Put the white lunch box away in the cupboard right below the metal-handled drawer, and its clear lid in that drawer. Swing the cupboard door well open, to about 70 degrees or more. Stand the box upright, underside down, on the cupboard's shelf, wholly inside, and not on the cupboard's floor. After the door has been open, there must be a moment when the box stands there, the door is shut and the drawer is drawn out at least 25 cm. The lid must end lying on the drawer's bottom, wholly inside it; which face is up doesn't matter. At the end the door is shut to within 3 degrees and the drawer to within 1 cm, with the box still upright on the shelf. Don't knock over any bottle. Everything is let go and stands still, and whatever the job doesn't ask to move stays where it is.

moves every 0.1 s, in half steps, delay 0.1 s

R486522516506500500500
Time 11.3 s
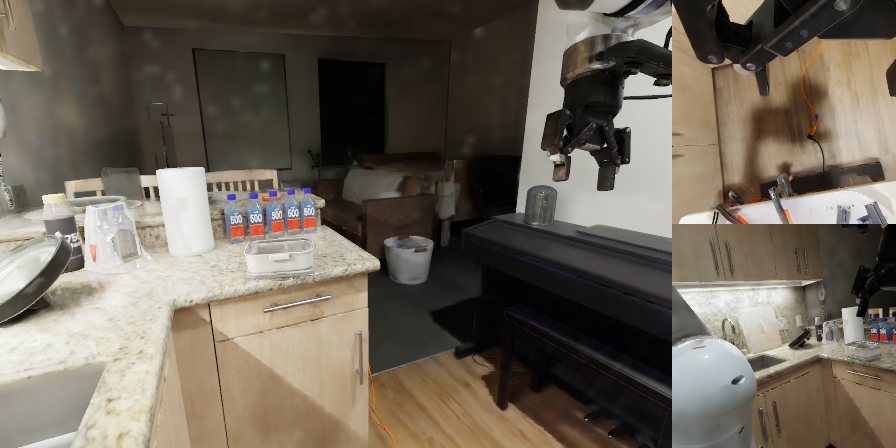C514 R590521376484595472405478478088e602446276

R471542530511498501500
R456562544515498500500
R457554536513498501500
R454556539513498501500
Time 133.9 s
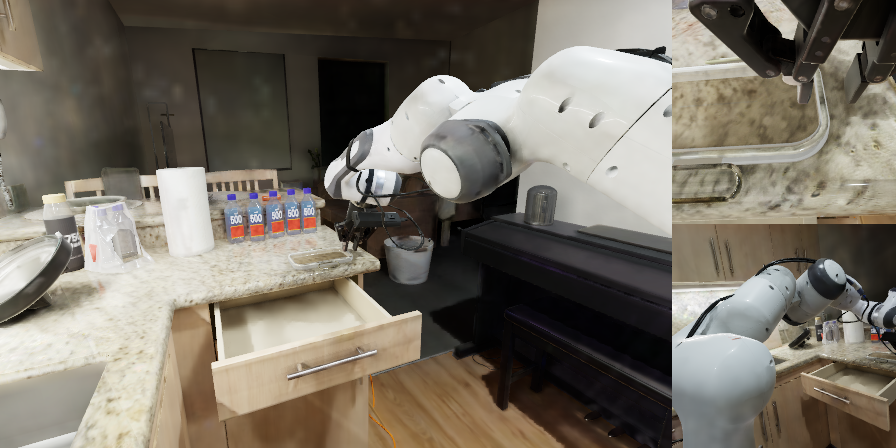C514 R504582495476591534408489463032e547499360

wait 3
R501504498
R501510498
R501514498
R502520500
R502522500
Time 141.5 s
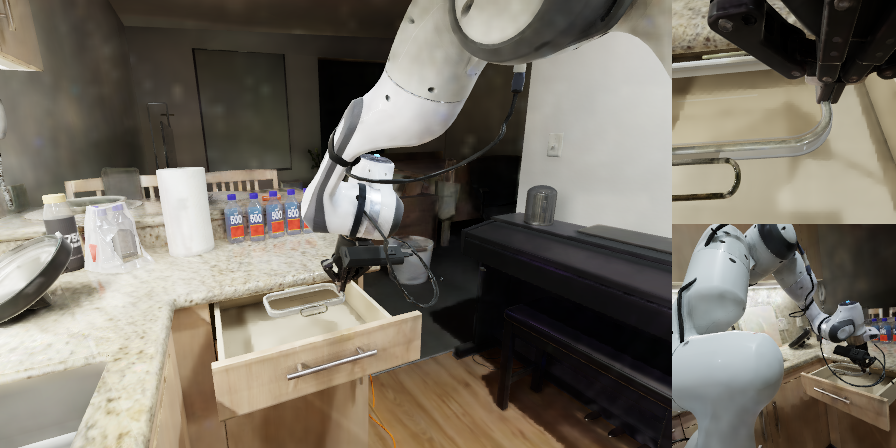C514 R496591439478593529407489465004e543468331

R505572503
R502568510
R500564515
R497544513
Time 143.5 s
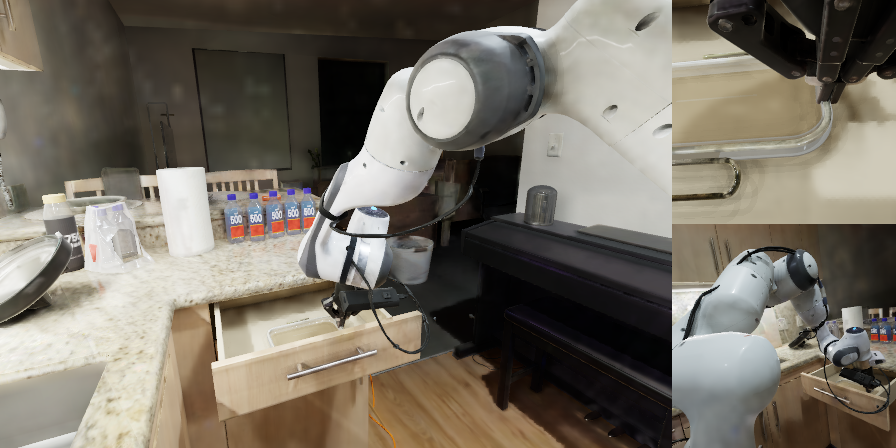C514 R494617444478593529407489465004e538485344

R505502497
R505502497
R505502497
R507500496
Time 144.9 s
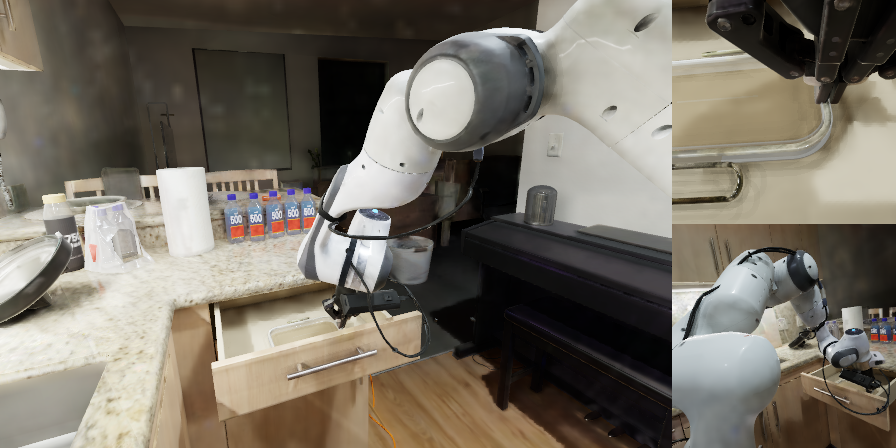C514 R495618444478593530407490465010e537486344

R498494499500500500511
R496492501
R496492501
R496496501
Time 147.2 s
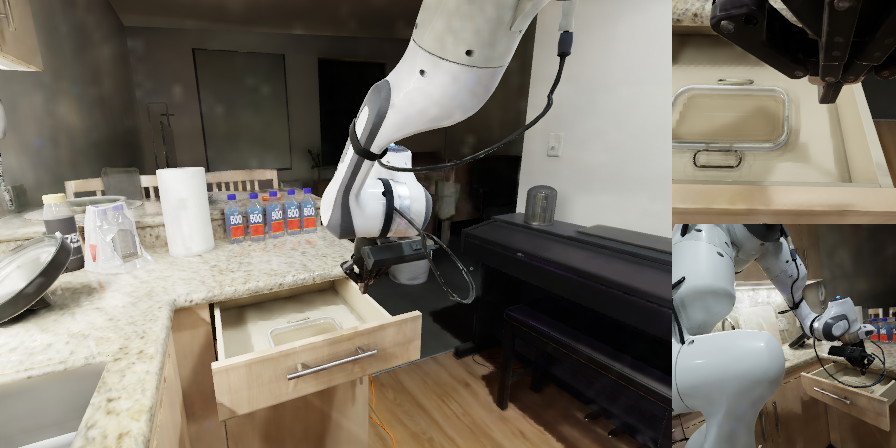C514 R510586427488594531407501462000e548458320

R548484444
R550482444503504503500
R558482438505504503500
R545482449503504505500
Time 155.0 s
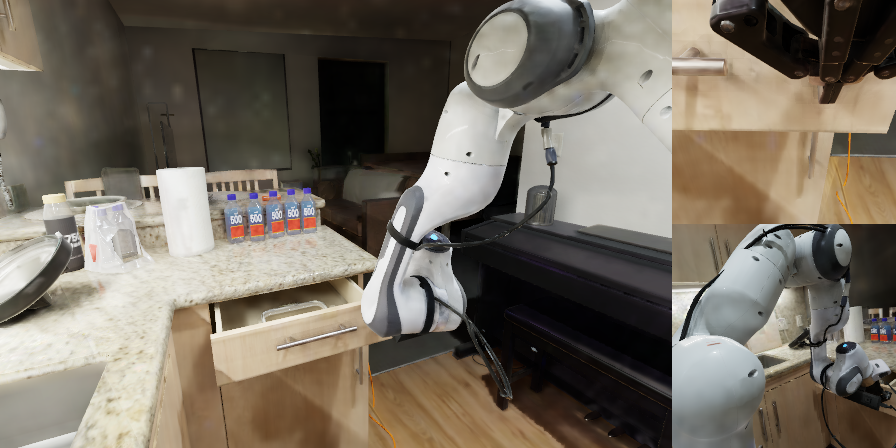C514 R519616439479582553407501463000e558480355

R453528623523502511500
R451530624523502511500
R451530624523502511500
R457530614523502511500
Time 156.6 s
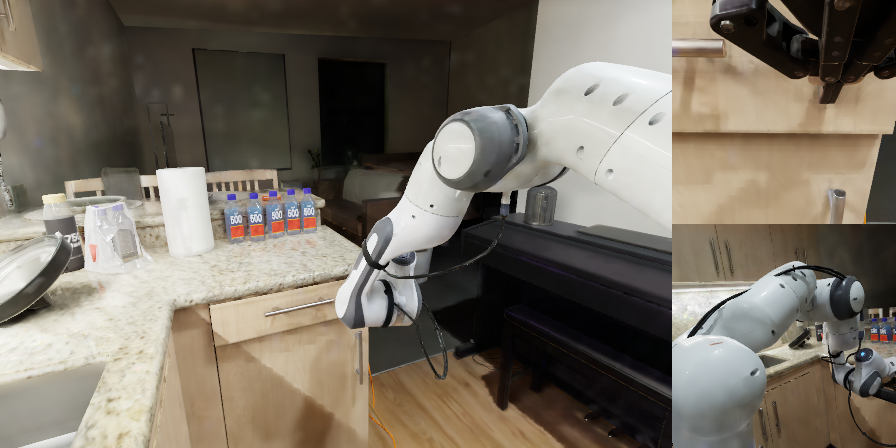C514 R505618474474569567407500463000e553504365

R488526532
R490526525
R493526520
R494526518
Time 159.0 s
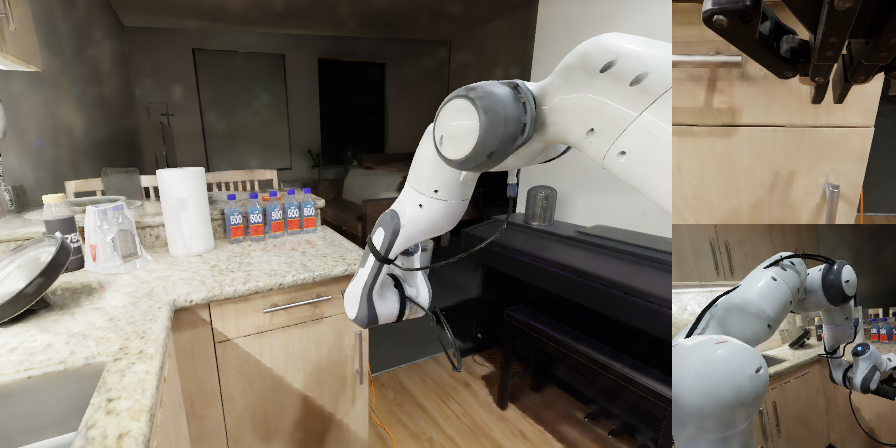C514 R507613467475573564407500463017e552494360

R551446376473502490540
R541466401480502493540
R531486426484500494540
R527502444488500495540
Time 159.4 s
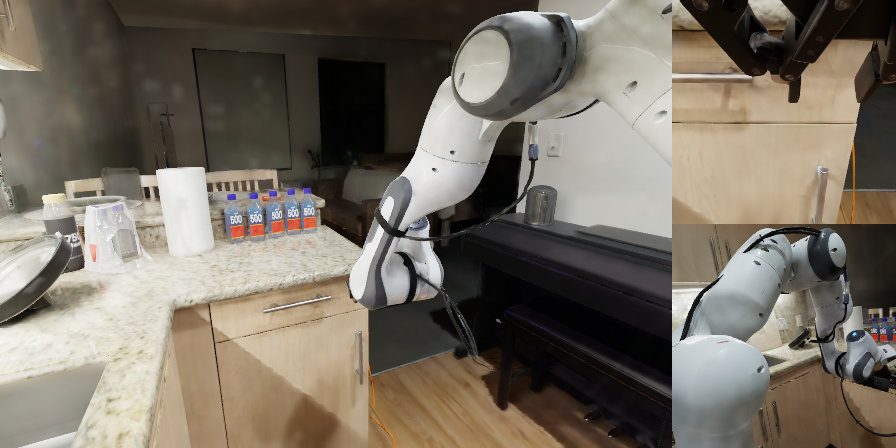C514 R511605457477578558407500463052e555480354

R521508453490500494532
R518506458491500496523
R513502464493500496515
R508498475495500497506
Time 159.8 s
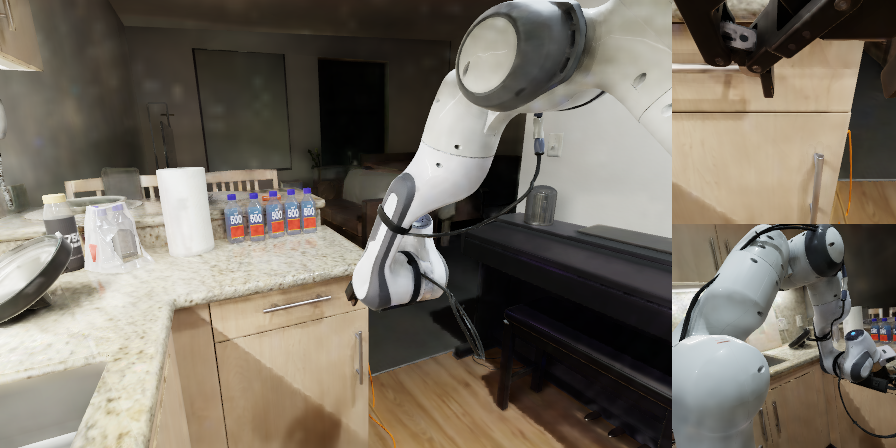C514 R513606453478580556407500464086e555478352

R504496484
R502498493
hold
R501502506
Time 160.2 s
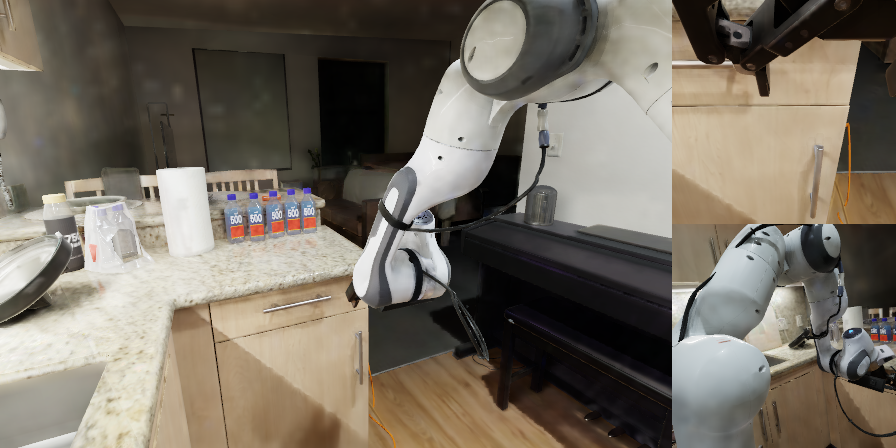C514 R514605449479582554407500464088e556475351

R500504506
R500502506
R498502507
R497502505
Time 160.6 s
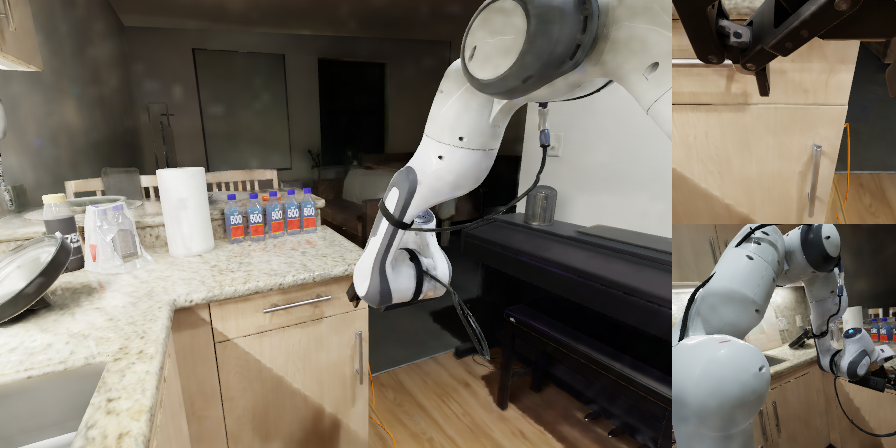C514 R514605450479582554407500464088e556475351

R497502505
R497502505
R497502505
R497502505
R497504505
R497504505
R499504504
R499504502
R499504502
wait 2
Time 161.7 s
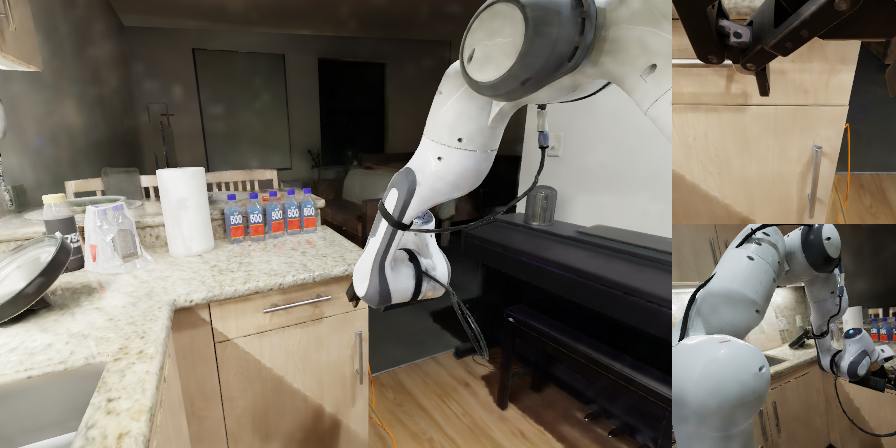C514 R514605450479582554407500464088e556476351

hold
hold
hold
hold
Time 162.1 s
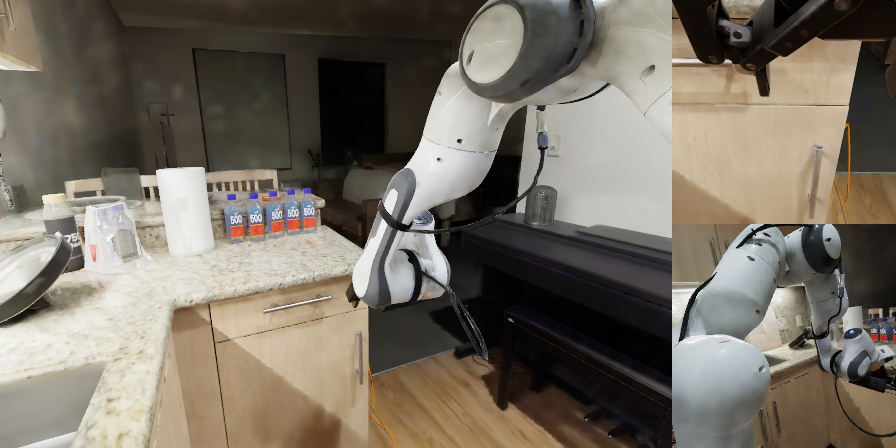C514 R514605450479581554407500464088e555476351

hold
hold
hold
hold
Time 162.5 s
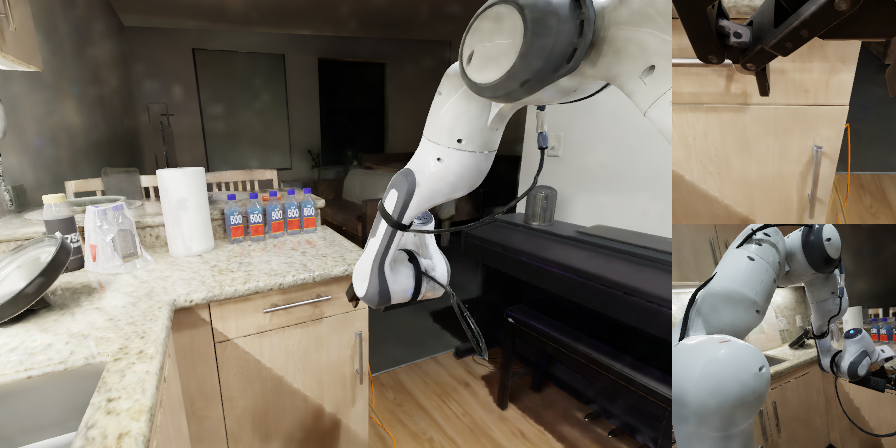C514 R514605450479581554407500464088e555476351

hold
hold
hold
hold
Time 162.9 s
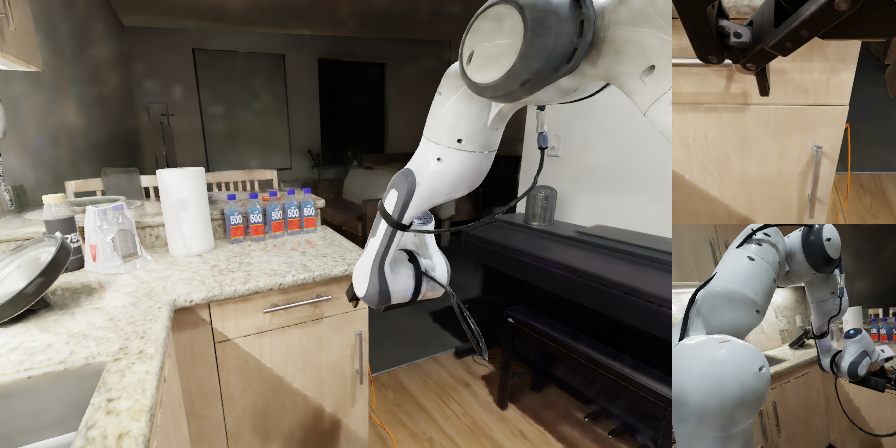C514 R514605450479581554407500464088e555476351

done
